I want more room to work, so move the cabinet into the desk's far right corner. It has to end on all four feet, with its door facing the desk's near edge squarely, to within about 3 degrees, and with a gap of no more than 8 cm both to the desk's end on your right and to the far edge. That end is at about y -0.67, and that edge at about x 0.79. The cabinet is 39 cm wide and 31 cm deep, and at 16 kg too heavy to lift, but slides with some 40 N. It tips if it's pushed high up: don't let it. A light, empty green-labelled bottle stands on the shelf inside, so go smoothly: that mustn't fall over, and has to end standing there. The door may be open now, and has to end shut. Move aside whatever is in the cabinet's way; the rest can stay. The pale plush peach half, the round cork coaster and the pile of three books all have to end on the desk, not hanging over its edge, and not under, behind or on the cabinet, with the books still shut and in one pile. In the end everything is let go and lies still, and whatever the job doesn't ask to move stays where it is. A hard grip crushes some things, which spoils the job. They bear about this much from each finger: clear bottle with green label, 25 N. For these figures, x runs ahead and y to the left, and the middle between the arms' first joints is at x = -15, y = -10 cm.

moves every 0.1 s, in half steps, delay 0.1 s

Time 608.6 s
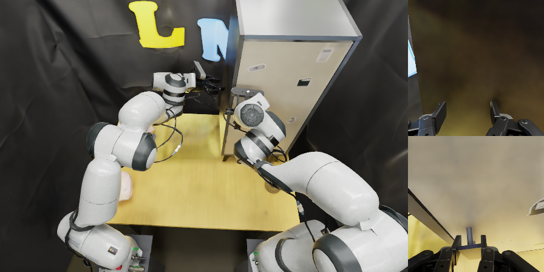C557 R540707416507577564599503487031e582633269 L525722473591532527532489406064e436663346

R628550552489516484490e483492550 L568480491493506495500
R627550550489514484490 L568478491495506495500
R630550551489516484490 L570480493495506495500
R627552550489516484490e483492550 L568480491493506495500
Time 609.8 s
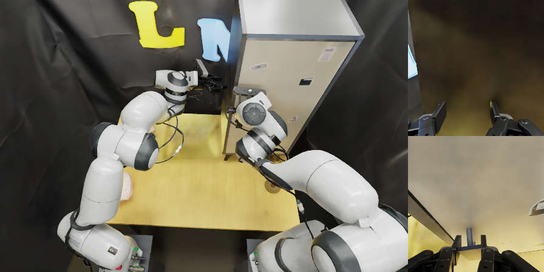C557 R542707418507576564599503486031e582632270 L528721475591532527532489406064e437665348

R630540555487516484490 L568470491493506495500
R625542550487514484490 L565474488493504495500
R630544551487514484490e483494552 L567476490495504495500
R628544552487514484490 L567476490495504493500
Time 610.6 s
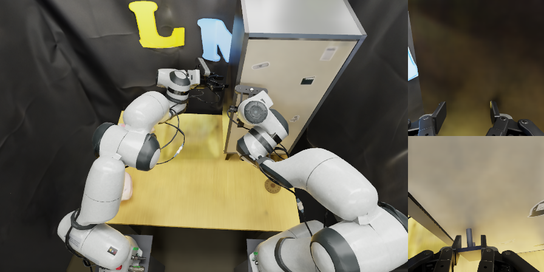C557 R545707420508577564599503485031e581632271 L530720476591533527532489406064e438667348

R628540552487516486490 L568478491493506495500
R623542546489514486490e485494550 L561480491493506495500
R625544548487514486490 L567478490493506495500e516526511
R630546551487514486490 L572478495493506495500
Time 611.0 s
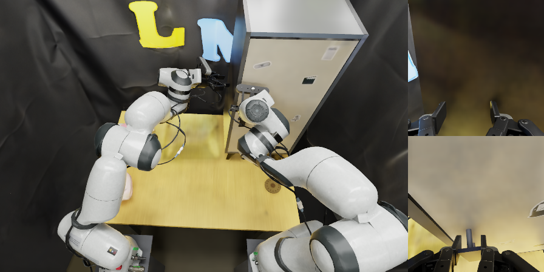C557 R546708421508577564599502485030e581632272 L532719477591532527532489406064e439668349

R628542552487514486490 L570476493493506495500
R623546546487514486490 L566480492495506495500
R623542546487514486490e485496552 L563478488495506495500
R623540548487514486490 L567476488495506493500e516524509
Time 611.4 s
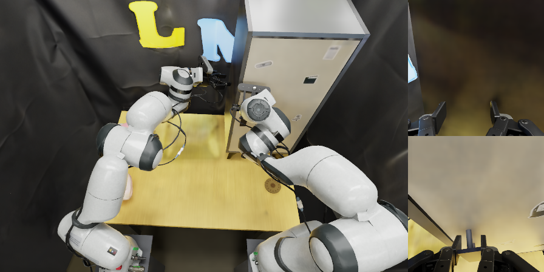C557 R547708421508577564599502484030e581632272 L533719478591533527532489406064e440670350

R617536547487514486490e487496549 L561474491493504495500
R608536545490512488490 L557476489493504495500
R597536541490512488490 L549480489493504495500
R588536536490510488490 L543484488493504495500
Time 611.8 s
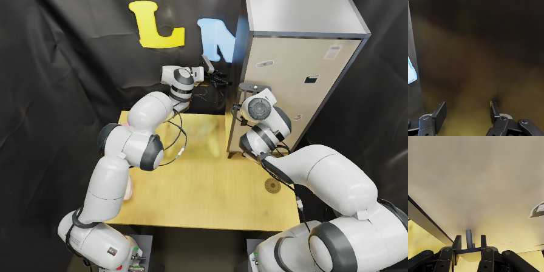C557 R548708422509577564599502484030e581632273 L534718479591533527532489406064e440671350

R582532536490508490490e487496541 L539482489493504497500
R576530535490508490490 L535484489493504497500
R573530533490508490490 L533486490493504497500
R573530533490508490490 L533486490493504497500
R573530533490508490490 L533486490493504497500
R573532533490508490490 L533486490493504497500
R573532533490508490490 L533486490493504497500
R500500500500500500490 L500500500500500500500
hold
L498500500
L496500499
L494500499
L494500499
L494500499
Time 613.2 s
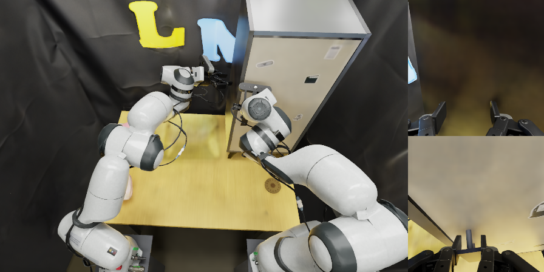C557 R548708422509576564599502484030e581632273 L534718479591533527532489406064e440671350

L494500499
L494500499
L494500499
L494500499
L494500499
L494500499
L494500499
R497500505500500500525 L486500499
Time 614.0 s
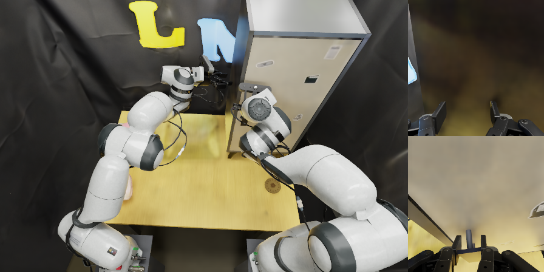C557 R548708422509576564599502484030e581632273 L534718479591533527532489406064e440671350

R494500509500500500525 L478500500
R494500513500500500525 L464500492500500500505
R493500516500500500517 L450500485498500500505
R490502510500498500511 L427500471498500500514
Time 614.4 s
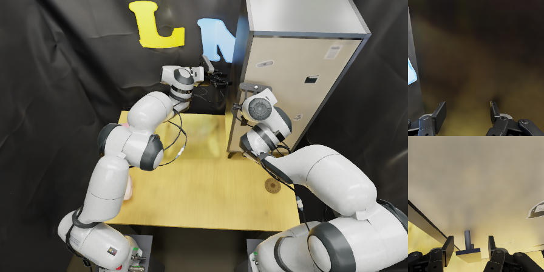C557 R549707423509576564599503483055e580632273 L534718479591533527531490406068e439670350

R487502506498498500507 L407498458498500500510
R485492476498498500518 L397494448498500498517
R486480448500498498511 L393492441498500498508
R485466417500498498521 L408492442496500499511
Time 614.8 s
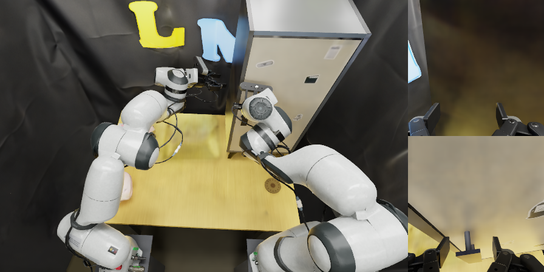C557 R548707422508576564598504483074e581632270 L524719476591533527532491406086e436664348

R489456388500498498511 L423494445
R495458385498498498515 L445496455
R496466393498498498505 L461498467
R499482421498498498505 L471498475
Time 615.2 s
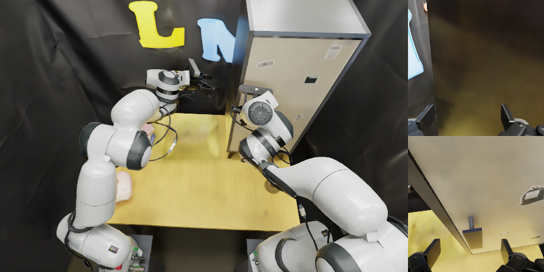C557 R547701411509576564598503483089e584634262 L518718472590533527532490406090e432659344

R498494447 L474498480
R496504468 L473498485
R494506479 L473498487
R492506481 L475496486
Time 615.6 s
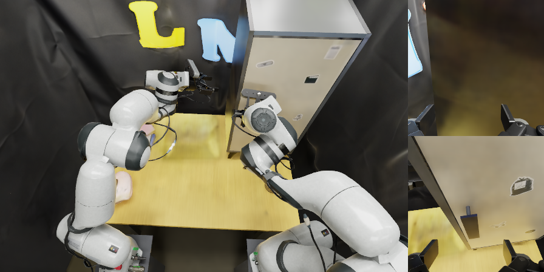C557 R548700407509576565598503482089e586636256 L517718471590533527532489406090e432657343

R493504483 L482496489
R493502485 L491496494
R497498486
R501496492 L504502501
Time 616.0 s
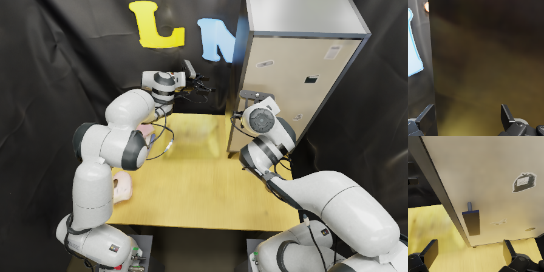C557 R546701406509577563599502483089e587637255 L514717469591533527532488406090e430656342

R503496493 L505504503
R504498497 L503504506
L501504506
L501504506
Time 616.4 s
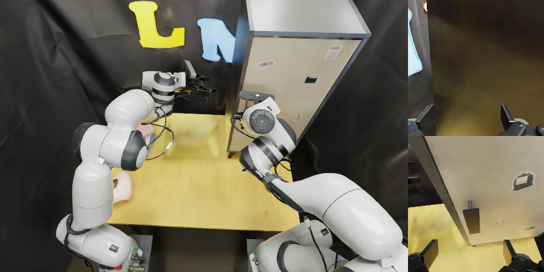C557 R547700405509577564599502483089e587637254 L515717469591532526531488406090e430655342

L501504506
L501504506
L501504506
L501504506
L501504506
L501502506
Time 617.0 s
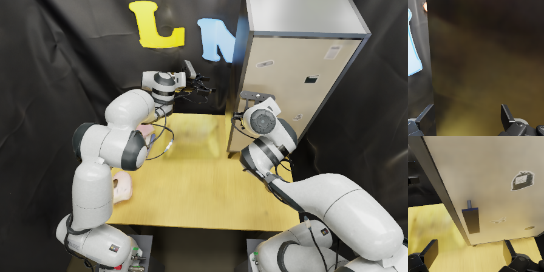C557 R547700405509577563599502484089e588637254 L515718469591533526531488406090e430655342

L501500506
L501498506
L501498506
L501498506
L501498506
L501500504
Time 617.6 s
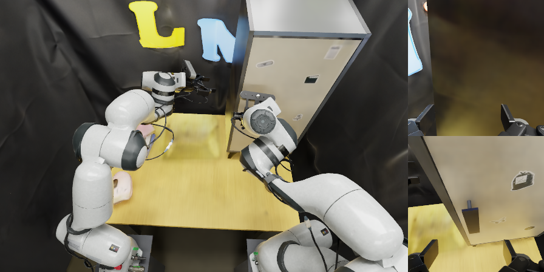C557 R547700405509577563599502484089e588637254 L514718469591533526532489406090e430656342

hold
hold
hold
hold
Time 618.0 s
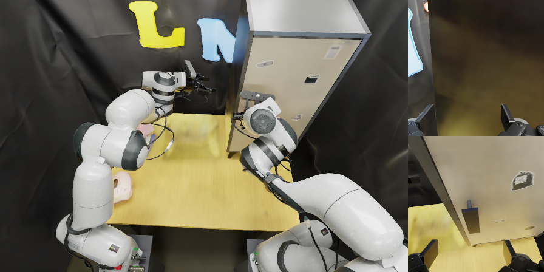C557 R547700405509577563599502484089e588637254 L514718469591533527532489406090e430656342

hold
hold
hold
hold
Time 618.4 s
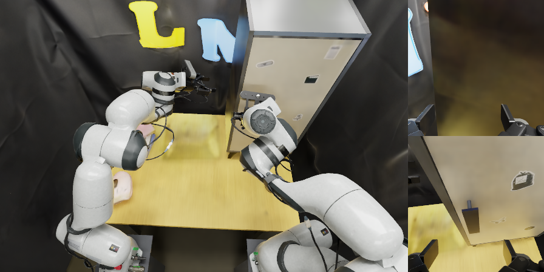C557 R547700405509577563599502484089e588637254 L515718469591533527532489406090e430656342

hold
hold
hold
hold
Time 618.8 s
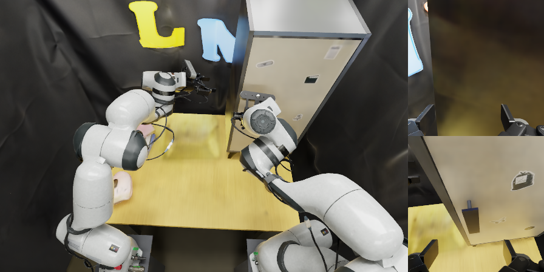C557 R547700405509577563599502484089e588637254 L515718469591533527532489406090e430656342

hold
hold
hold
hold
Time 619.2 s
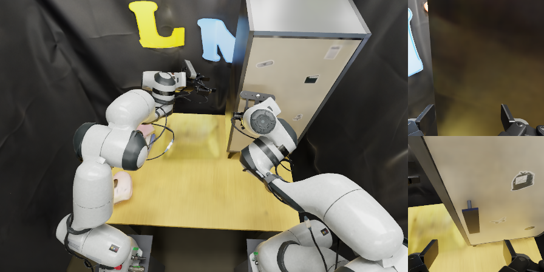C557 R547700405509577563599502484089e588637254 L515718469591533527532489406090e430656342

done
